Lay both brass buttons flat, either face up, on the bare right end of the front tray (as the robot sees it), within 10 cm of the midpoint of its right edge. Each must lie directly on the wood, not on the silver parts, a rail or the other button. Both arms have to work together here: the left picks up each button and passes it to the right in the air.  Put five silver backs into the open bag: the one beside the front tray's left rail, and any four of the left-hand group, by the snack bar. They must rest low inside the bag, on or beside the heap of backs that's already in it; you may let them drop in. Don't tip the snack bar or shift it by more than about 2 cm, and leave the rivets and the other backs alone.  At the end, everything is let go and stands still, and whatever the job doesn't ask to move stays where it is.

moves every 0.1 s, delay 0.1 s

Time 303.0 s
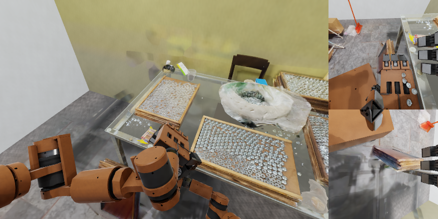C542 R491709327503599487525487404114e573639247 L499649326451576458443508581115e429608295 E500541

L500477501501500500460e504481511
L500474501501500500460
L500484500500500500469
L500495500500500500460
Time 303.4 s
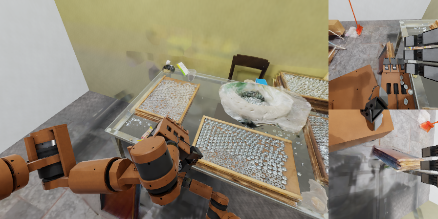C542 R491709327503599487525487404114e573639247 L499639327451577458442508581026e430602298 E500541

L499500499500500501509
hold
hold
hold
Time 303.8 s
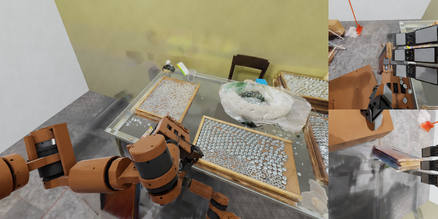C542 R491709327503599487525487404114e573639247 L499639326451576458442508581035e430602298 E500541

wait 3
L500501503500501499500e496501501
L498504510500502498500e488504503
L496507518501504496500e478507505
L493510525502506493500e466510506
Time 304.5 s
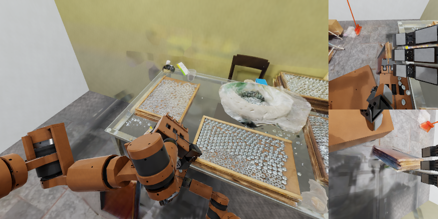C542 R491709327503599487525487404114e573639247 L498640329451577460444508583036e426603299 E500541

L490511530502507492500e457511506
L487510531502508492500e451511504
L484508530503509490500e445510502
L480506528504510489500e439509498
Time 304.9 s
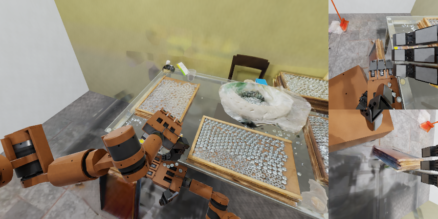C542 R491709327503599487525487404114e573639247 L494644342457584468455511589036e408607301 E500541

L477502523505510490500e438506494
L476498517505510491500e439502491
L477494511505511491500e442499488
L477492506505510492500e446496485
